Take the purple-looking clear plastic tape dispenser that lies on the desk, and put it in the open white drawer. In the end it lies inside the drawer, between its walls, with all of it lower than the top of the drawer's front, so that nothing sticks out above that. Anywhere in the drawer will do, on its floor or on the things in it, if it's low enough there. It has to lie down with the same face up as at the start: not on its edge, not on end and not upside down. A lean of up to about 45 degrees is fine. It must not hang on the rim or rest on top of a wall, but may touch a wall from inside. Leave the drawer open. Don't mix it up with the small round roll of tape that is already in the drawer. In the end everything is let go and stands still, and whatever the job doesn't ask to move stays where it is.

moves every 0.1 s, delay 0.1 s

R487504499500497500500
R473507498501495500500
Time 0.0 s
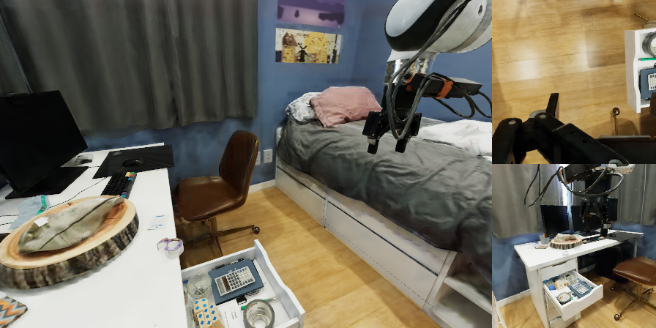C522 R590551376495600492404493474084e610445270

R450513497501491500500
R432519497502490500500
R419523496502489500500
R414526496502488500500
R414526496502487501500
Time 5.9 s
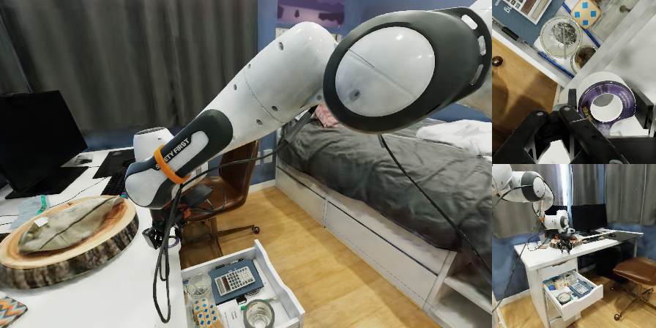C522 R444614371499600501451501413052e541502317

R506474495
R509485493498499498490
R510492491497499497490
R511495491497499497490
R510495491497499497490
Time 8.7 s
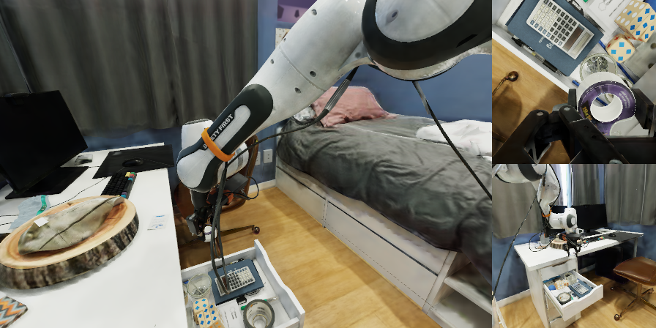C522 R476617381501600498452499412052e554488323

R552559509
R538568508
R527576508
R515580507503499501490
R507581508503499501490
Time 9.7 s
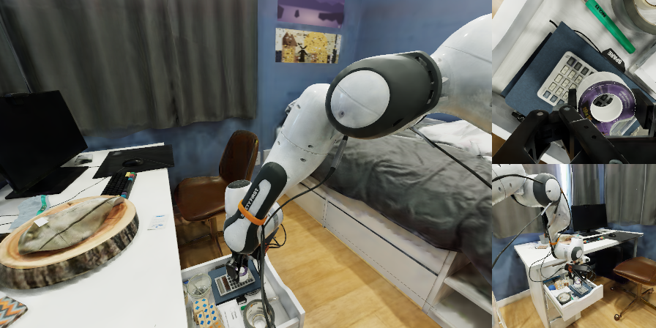C522 R495663381500600496451497413052e553510333

R492525513505498500490
R493517512505498500490
R494511511505498500490
R495508510504498500490
R496506509504498500490
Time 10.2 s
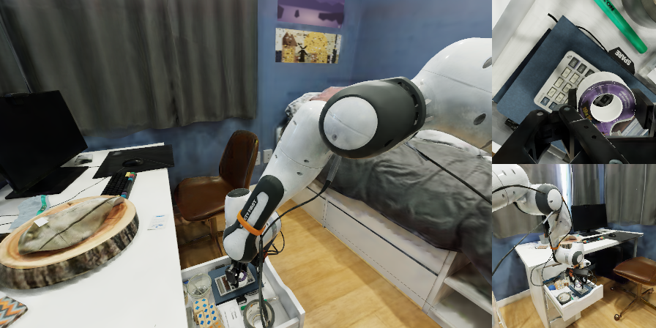C522 R494668382500600497451497413052e552517334

R497506509504498500490
R497506508504498500490
R498506507504498499490
R498505504
R498503502
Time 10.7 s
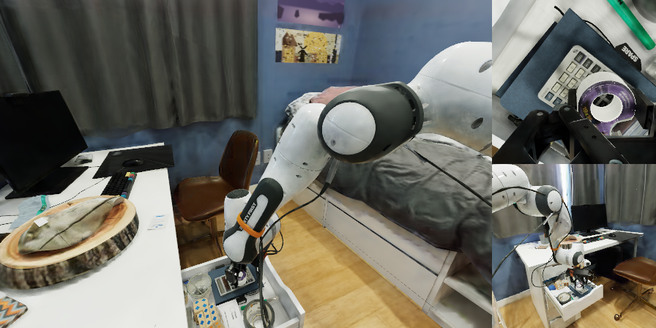C522 R493670384500600500453500412052e551518333

hold
hold
hold
hold
hold
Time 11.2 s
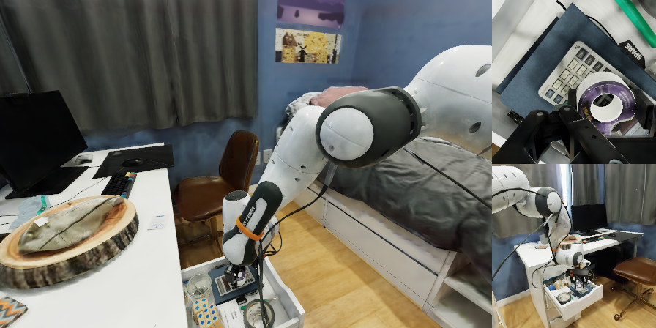C522 R492670385500600501453501412052e551519333

hold
hold
hold
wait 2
R501499499499500500526
R501498499499500500526
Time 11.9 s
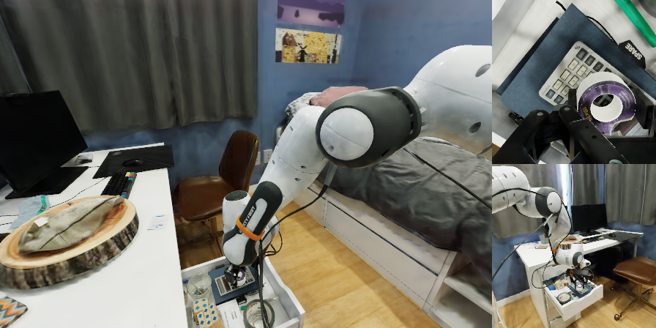C522 R492670385500600501452501412052e551519333

R501498499499500500526
R501498499499500500519
R501486499499500500511
R501475499
R501454499
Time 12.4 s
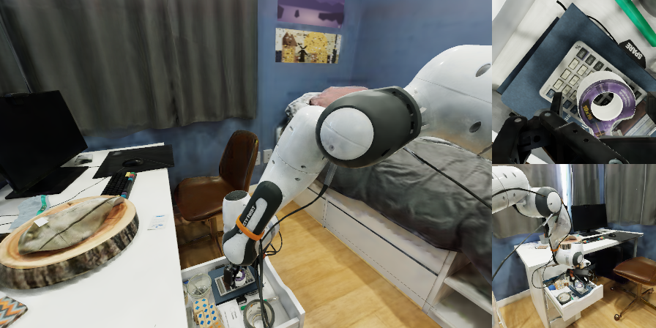C522 R492669385500600501452501412078e551516333

R503435496
R505429493
R508429489497500499500
R511449486497500498500
R512470485497500498500
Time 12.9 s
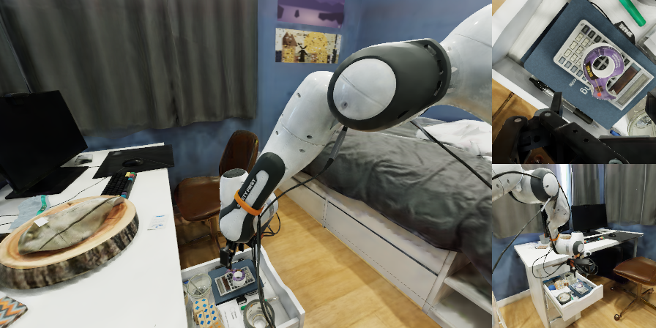C522 R490648388498600503452502412078e553504331

R512487485497500498500
R509496487497500498500
R507498489497500499500
R505497492
R504495494
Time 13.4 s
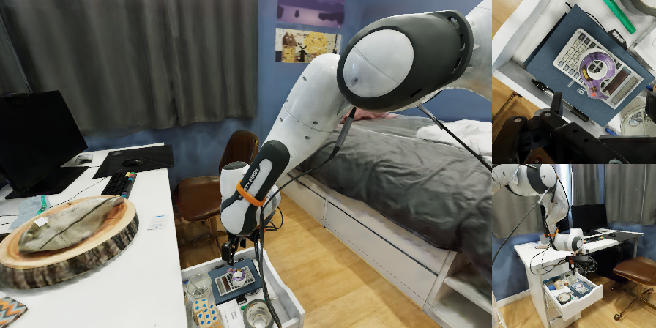C522 R492646385500600502452501412078e554498330

R502495496
R501496497
R500497498
hold
hold
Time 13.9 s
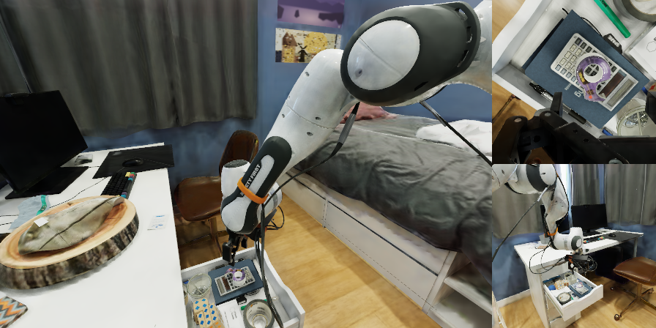C522 R493644384500600501452500412078e555497330

hold
R500502501
R499502501
R499502501
R499502501
R499502501
R499502501
R499502501
R499502501
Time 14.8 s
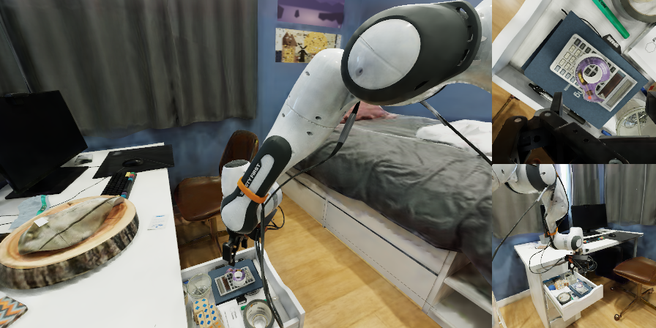C522 R493644384500600500452500412078e555497330

R499502501
R499502501
R499502501
R499501501
hold
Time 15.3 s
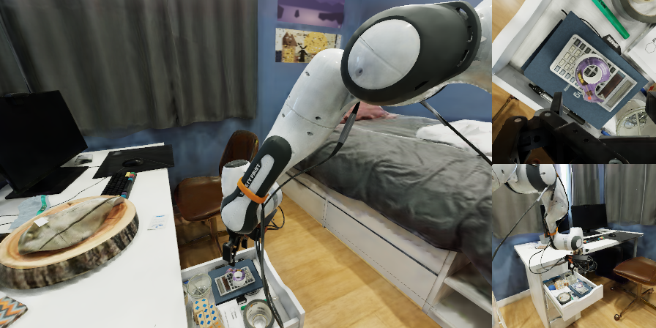C522 R493644384500600500452500412078e555497330

R499501502
R499501502
R499500502
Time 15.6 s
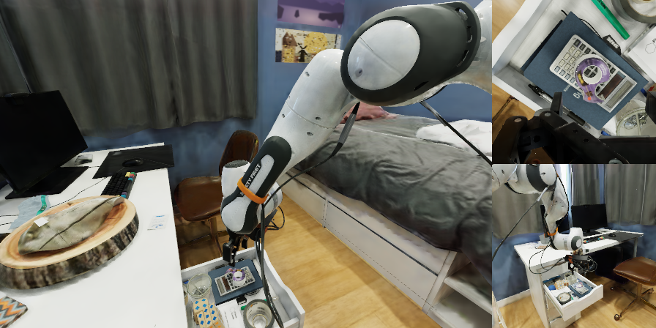C522 R493644384500600500452500412078e555497330

done
